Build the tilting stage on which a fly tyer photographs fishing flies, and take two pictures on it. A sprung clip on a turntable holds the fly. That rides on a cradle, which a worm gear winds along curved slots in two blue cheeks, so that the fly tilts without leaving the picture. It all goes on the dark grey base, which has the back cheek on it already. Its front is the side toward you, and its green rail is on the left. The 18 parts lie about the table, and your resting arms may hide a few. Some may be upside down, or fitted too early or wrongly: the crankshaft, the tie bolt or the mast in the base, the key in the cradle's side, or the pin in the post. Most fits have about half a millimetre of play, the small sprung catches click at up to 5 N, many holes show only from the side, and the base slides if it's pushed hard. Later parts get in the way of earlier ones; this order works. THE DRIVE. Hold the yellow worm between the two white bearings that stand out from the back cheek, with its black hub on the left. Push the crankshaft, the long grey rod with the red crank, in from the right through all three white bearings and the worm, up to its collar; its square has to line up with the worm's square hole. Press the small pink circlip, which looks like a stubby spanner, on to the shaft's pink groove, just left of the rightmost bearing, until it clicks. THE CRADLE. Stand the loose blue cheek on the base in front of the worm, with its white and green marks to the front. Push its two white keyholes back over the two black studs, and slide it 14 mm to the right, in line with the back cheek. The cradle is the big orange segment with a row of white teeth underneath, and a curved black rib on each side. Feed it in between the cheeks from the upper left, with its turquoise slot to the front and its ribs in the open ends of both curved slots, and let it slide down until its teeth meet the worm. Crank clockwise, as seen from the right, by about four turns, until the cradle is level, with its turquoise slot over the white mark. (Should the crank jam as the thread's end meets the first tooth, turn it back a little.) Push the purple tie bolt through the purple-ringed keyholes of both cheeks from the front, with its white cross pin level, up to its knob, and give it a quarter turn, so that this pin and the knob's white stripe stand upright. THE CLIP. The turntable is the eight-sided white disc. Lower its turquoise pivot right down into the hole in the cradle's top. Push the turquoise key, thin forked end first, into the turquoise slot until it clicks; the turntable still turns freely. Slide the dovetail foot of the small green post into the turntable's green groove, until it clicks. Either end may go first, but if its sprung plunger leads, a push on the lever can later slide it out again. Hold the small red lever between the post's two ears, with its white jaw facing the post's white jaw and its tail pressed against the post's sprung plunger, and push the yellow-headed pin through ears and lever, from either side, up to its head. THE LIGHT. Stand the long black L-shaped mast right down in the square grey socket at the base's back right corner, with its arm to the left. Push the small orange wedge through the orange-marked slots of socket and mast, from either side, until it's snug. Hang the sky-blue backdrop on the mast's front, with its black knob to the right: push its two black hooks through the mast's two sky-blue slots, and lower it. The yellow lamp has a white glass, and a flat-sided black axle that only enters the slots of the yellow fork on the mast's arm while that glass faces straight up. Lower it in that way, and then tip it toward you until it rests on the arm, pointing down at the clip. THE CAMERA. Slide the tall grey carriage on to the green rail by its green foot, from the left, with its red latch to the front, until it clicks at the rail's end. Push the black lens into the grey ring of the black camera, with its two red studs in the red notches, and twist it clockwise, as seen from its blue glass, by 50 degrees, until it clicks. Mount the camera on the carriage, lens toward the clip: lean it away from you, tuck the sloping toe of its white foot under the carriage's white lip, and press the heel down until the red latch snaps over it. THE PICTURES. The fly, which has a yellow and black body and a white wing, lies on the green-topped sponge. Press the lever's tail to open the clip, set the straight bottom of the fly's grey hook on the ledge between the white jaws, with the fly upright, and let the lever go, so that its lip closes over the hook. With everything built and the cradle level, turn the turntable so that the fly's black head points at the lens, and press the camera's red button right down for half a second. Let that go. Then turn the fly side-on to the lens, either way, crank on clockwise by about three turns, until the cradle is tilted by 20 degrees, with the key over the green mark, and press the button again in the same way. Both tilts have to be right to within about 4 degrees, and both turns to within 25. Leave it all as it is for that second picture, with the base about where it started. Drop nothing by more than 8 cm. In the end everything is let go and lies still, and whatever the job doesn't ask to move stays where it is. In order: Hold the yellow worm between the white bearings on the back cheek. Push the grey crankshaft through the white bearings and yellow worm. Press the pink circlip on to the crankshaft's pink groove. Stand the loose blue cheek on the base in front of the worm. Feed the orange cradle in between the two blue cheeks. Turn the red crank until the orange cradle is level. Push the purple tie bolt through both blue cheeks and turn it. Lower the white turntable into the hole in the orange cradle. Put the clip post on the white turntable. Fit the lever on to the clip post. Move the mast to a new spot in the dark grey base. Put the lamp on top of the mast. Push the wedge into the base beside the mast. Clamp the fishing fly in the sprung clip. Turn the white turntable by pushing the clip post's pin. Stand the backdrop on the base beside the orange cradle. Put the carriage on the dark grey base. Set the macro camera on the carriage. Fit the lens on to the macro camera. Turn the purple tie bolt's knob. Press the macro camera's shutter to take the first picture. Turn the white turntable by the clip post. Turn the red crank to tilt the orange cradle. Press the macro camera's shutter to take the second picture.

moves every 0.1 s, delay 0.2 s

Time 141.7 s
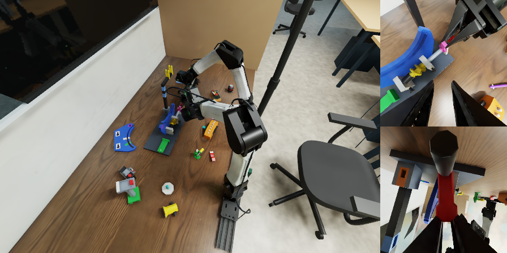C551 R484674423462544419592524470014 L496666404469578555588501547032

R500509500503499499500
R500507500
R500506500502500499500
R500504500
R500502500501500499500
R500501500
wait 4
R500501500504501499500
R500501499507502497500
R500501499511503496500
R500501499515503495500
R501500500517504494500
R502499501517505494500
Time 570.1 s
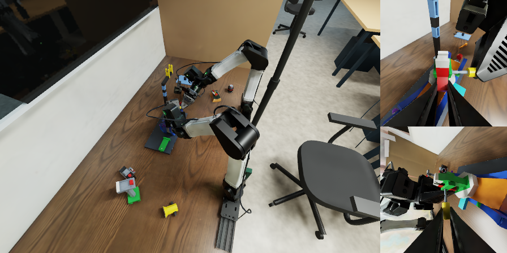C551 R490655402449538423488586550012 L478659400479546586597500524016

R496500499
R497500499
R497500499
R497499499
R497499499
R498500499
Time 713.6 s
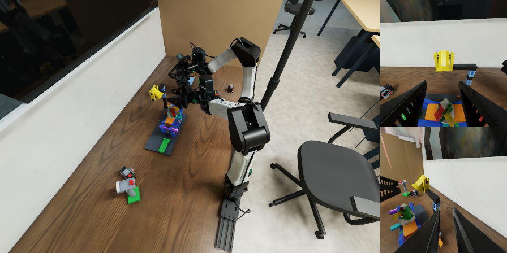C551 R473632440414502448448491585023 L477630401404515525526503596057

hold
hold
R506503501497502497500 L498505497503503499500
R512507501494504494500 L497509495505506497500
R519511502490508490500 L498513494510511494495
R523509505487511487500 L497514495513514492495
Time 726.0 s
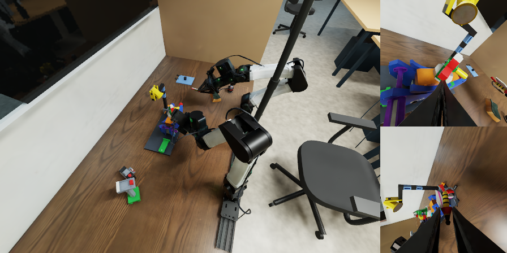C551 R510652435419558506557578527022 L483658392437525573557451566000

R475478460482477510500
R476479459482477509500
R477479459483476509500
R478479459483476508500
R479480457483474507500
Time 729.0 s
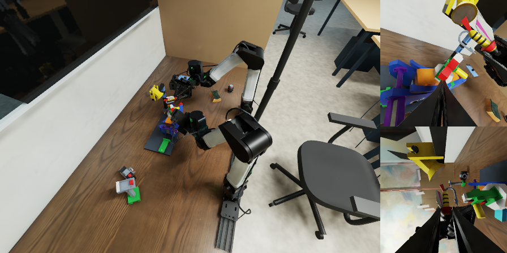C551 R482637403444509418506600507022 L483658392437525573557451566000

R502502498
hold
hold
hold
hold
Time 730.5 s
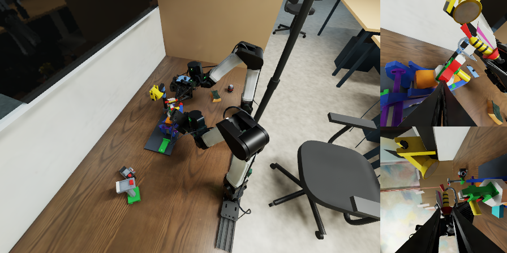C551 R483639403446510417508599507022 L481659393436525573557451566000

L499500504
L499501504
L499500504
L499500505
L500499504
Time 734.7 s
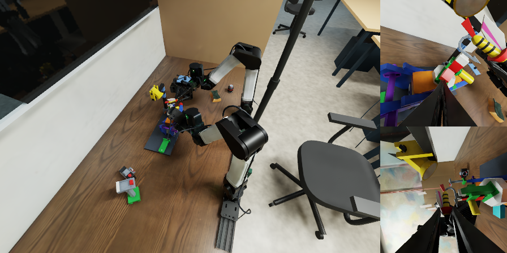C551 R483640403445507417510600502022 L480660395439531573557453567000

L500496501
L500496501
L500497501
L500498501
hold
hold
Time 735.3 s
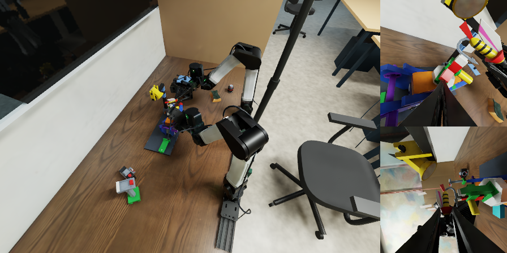C551 R483640403445507417510600503022 L480659395439530573557453567000

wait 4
R500499501
hold
R500500501
R499501502
R499500502
R499499502499500501500 L502517496495499496500
R499499502 L503532492491499494500
R500500503 L502530491492498494500
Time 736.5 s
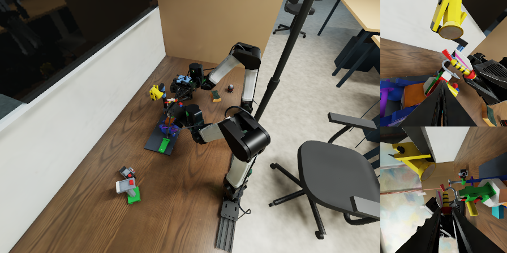C551 R482640403444507417509600503022 L479651397438521576560450562000

R501500502 L502525492494498496500
R501500502 L502522494495499497500
R501501501 L501518495496499497500
R501501501 L500514497497499498500
R501502501 L500510498498499498500
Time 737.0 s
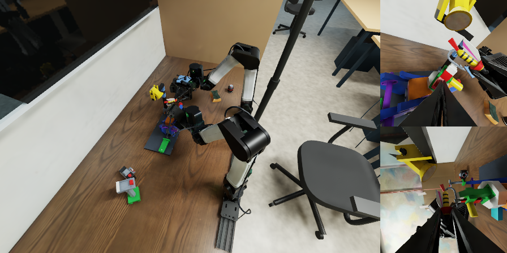C551 R482640404444507418508600503022 L480656396439526575559452565000

R501502501 L500508498
R501503501 L500508498
R501503501 L500507498
R501503501 L500507499
R501503501 L500506499
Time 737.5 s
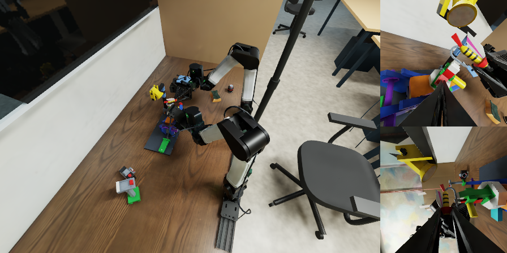C551 R482640404444506418507600503022 L480656396439527574558452565000

R501503501 L500506499
R501503502 L500506499
R501503502 L501505499
R501503502 L501505499
R500503501 L500506499
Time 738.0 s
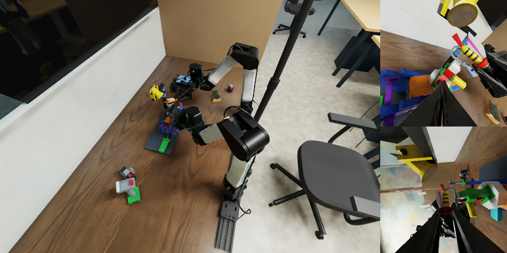C551 R482640404444506417507600502022 L480656396439527574558451565000

R500503501 L500506498
R500503501 L500506498
R500503501 L500506498
R500503501 L500505499
R500503501 L500506499
R500503501 L500506499
R500503501 L500506499
R500503501 L501505499
R500503501 L501505499
R500503501 L500505499
R500503501 L500505498
R500502500 L500505498
R500502500 L500505499
R500502500 L500504499
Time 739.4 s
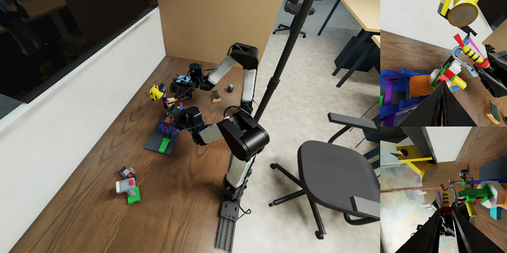C551 R482640405445506417507600502022 L480656396439527574558451565000

R500502500 L501504499
R500502500 L501504499
R500502500 L500504499
L500504499
R500502500 L501504499
L501504499
R500502500 L500504499
L500504499
R500501499 L500504499
R501500498501500500500 L500504499
R501498498502501501500 L500504499
R501497498503501502500 L500504499
R502496497503501503500 L501504499
R502496497503502503500 L501504499
R502496496503502503500 L500504499
R503496496503502503500 L500504499
R503496495503502503500 L501503499
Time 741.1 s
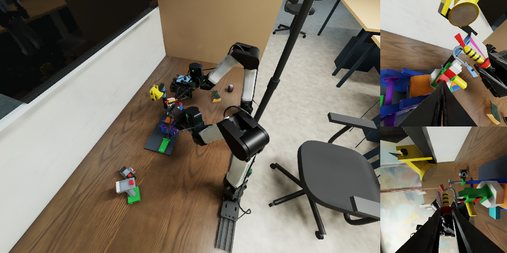C551 R482641405445507417508600503022 L480657396439527574558451566000

R503496493502502503500 L501503500
R503496493502501503500 L501503500
R503496493502501502500 L500503499
R503496494502501503500 L500503499
R502496494502501504500 L501503500
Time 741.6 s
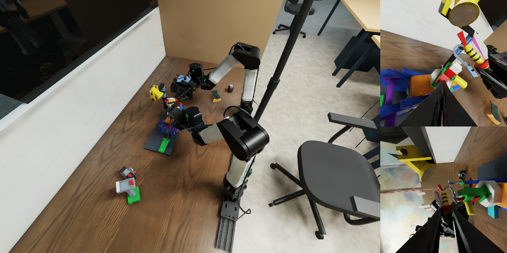C551 R483641405444508418508600504021 L480657396439527574558451566000

R502498494502501503500 L501503500
R502499494502501502500 L501503500
R502500494502501502500 L500503500
R501500494502501503500 L501503500
R501501494501501503500 L501503500
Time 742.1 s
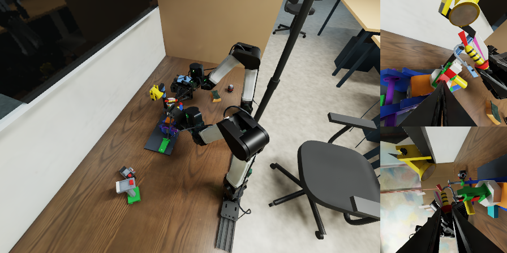C551 R483641405443508418508600504021 L480657396438527574558451566000

R501502494 L501503500
R500501494 L500503500
R500501494 L500503500
R500501494 L501503500
R500501494 L501503500
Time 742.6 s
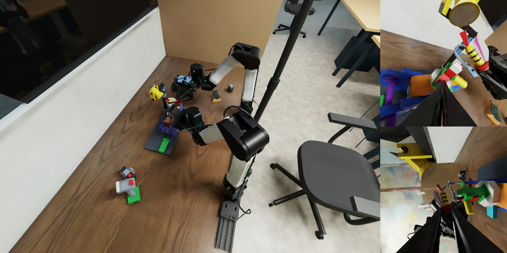C551 R483641405443507418505600505021 L480657396438527574558451566000

R500501495 L501503500
R500501495 L500503500
R500501495 L500503500
R500501495 L501502500
R500501496 L501503500
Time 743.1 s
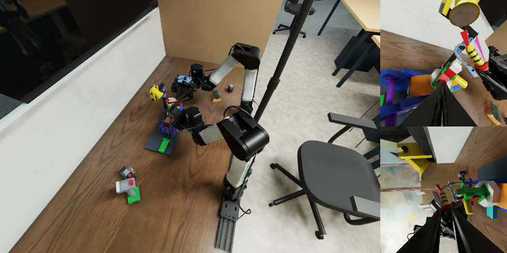C551 R483641404442507419505600505021 L480657395438527574557451566000

R501501496 L501502500
R501501496 L501502500
R501501496 L502502501
R501501496 L502502501
R501501496 L502502501
R501501496 L501502501
R501499498 L501502501
R500498500 L501502501
R500496500 L502502501
R500493500 L502502501
R500491499 L502502501
R500489499501500500500 L501502501
R500488498503499497500 L501502501
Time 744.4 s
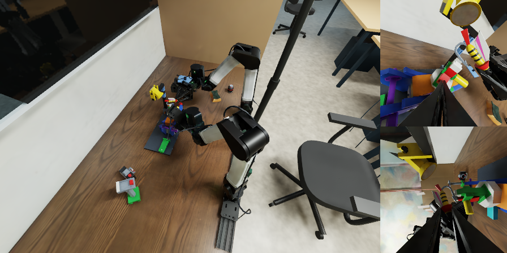C551 R483641404442507419506600505021 L480657395438528573557452566000

R499488497504498496500 L501497503
R499487496506498497500 L499478506505502504500
R499486495508497497500 L498474507506501505500
R499486495509497497500 L498475507506501504500
R499486494509497499500 L498475506506501504500
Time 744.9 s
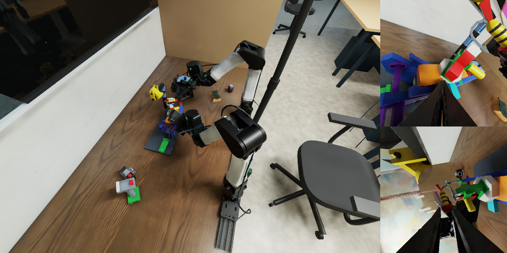C551 R483641404445518418524597505021 L480664394439535571555454570000

R499486495508497502500 L498479505505501504500
R499486496507498503500 L498483504504501503500
R499488497506498505500 L498484504504501503500
R500489497505498506500 L498485504503501503500
R500490496504499506500 L499486504503501503500
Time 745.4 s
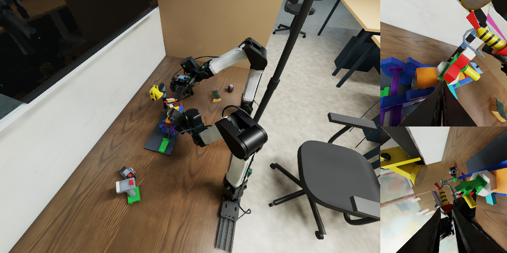C551 R482640403449528418533594511021 L480662394439533572555453569000

R500491496503499506500 L499487504503501503500
R500492496503500505500 L498487504503500502500
R501494497502500504500 L498488503503500502500
R501494498502500504500 L498488503503500502500
R501494498502500503500 L498489503503500502500
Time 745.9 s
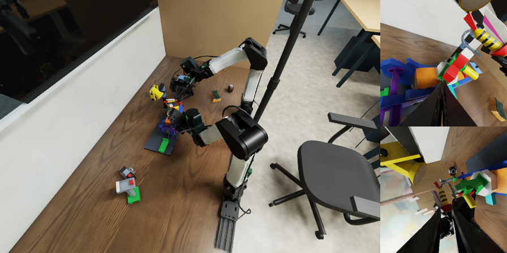C551 R483640402450528418531594513021 L480662394439533572556453568000

R500494499502500503500 L498489503503500502500
R500494499502500503500 L498489503503500502500
R500494499502500503500 L498490503
R500494499502500503500 L498490503
R500494499502500503500 L498490503
R500494500502501503500 L498490503
R500494500502501503507 L499491503
R500494500 L499491503
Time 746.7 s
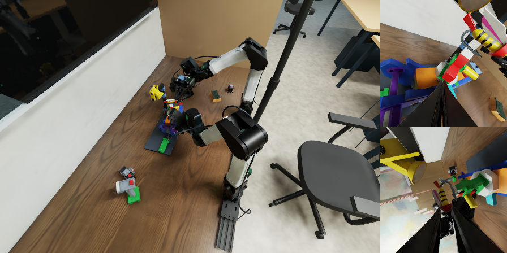C551 R483640402450528418531594514021 L480662394439533572556453568000

R501494501 L498492502
R501495500 L498492502
R502494499 L504527494492500495500
R502492498499497503500 L508576487481499487500
R502492498498497503500 L507580487481499487500
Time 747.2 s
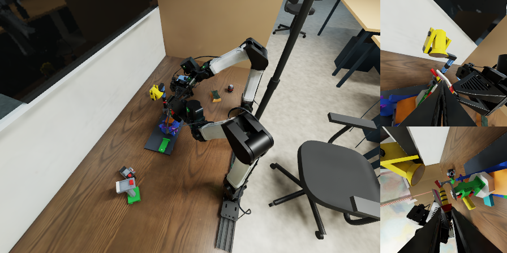C551 R482641403447531421532594515019 L478638399437509577563449558000

R502492498498497503500 L506566487485499489500
R502492498499498502500 L505544489490499493500
R501494499 L503522494494499496500
R500495500 L502513496497499498500
R500496500 L501510497498499498500
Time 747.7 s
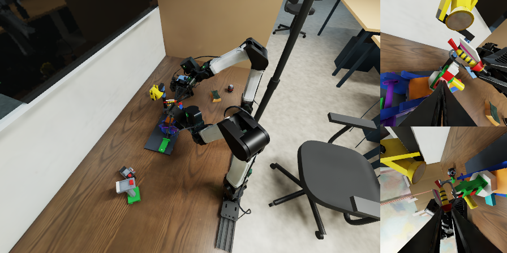C551 R483640402448529420530594515019 L480655396438526574558452565000

R499497501500500501507 L500508498
R499497501 L500505499
R499498501 L500505499
R498498501 L500504499
R499498501 L500504499
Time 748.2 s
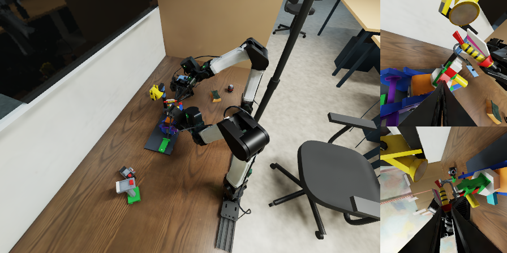C551 R483640402449529419530594515019 L480657395439528574558452566000

R499498500 L500503499
R499498500 L500503499
R499498500 L500502499
R499499501 L500502499
L500502500
L500502500
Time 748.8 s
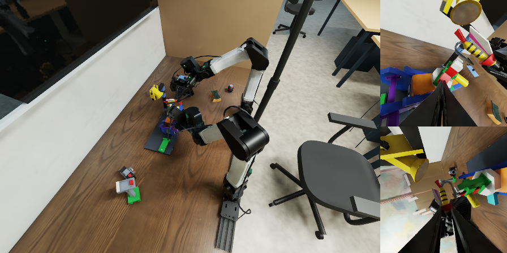C551 R483639402449529419529594515019 L480657395438528574557451566000

L500502500
hold
L499495501
L498483503504501503500
L498483504504501503500
L499483504504501503500
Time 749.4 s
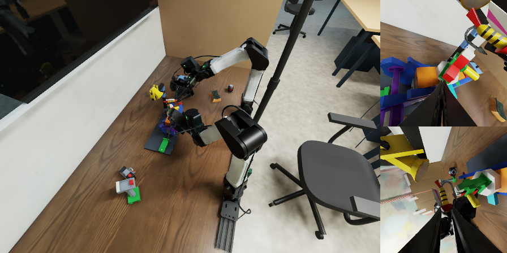C551 R483639402449529419529594515019 L480662394439533572556453568000

R501498502 L500487502503501502500
R502495505 L501492500502500501500
R503492506 L502497499500500501500
R504491508 L503501497499500500500
R507491511 L506500494
R510492514 L509498491
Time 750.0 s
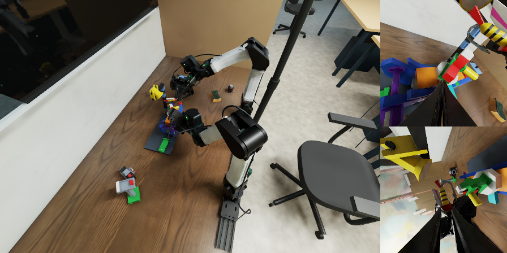C551 R483637403448529419529594515019 L480662394439533572556453568000

R513491518 L510494490501500501500
R515490520 L510491491502499502500
R515490521502501501500 L509491492503499502500
R515491520504503500500 L508488492504498503500
R516495522508507497500 L505492494503498502500
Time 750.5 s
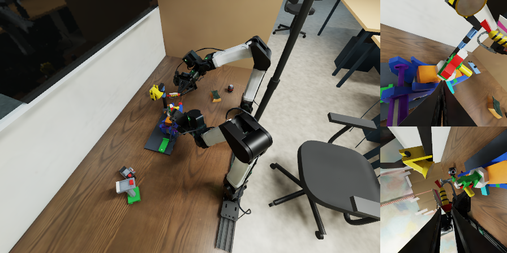C551 R488635410448531420534593514019 L483659392439530573557452567000

R518501524510511494500 L504497495
R518510526513514491500 L502501496
R518517527514516488500 L503501496
R519524527514517486500 L503500497
R520529527514518484500 L503501497
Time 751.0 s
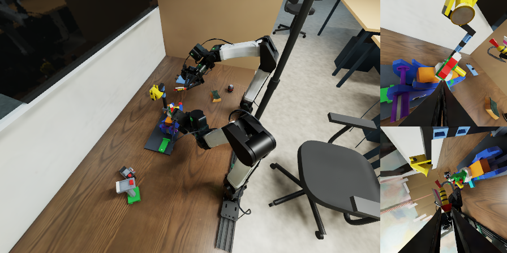C551 R496633418442543431544588518019 L484657391437527573557452567000

R523535527513519482500 L502500498
R525540527512519481500
R526542528512520480500
R528541527512521479500
R529541528512521480500
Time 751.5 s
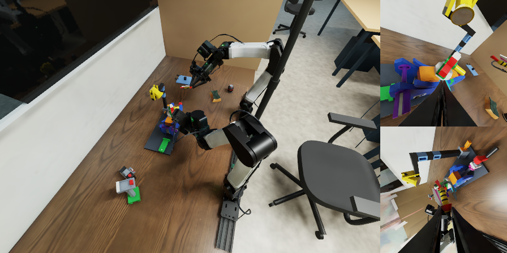C551 R503639427437562453559577524019 L484657390437527573556451567000

R531540529512522480500
R532541530512522480500
R533540530512522480500
R535539531512523480500
R536539531513523480500
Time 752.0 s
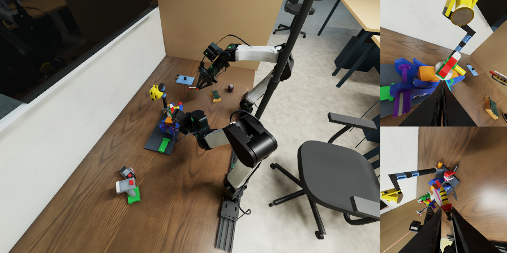C551 R512648436441578479576562521018 L484657390437527573556451567000

R537538531514523480500
R538537531514522481500
R539536531515522481500
R540535531515522481500
R539533531516522482500
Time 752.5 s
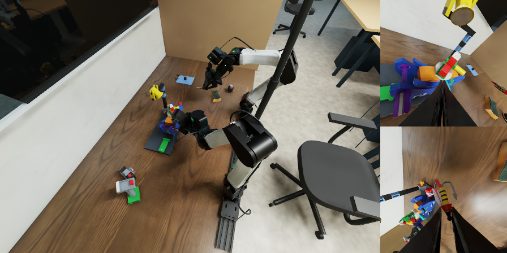C551 R523658446453588506588546512018 L484657390437527573556451567000

R539532531517521483500
R537530530518520484500
R537530529519520484500
R535531526519519484500
R534532523519519484500
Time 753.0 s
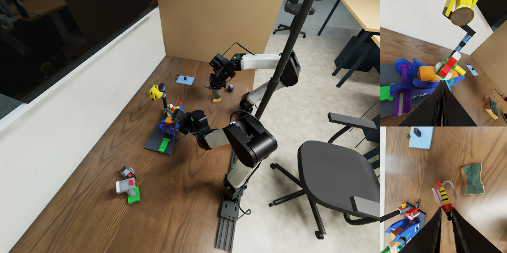C551 R533667457471590533595531499018 L484657390437527573556451567000

R528525517514515487500
R525525514513514487500
R522525511512512488500
R521526508510511489500
R520524506508510490500
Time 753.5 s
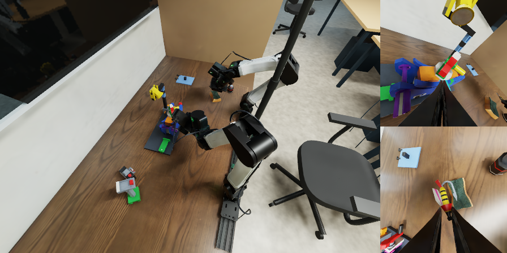C551 R539674463485584552597523490018 L484657390437527573556451567000

R517521504507508491500
R516520502506507492500
R516517501504505493500
R515517501503505493500
R514518501503504493500
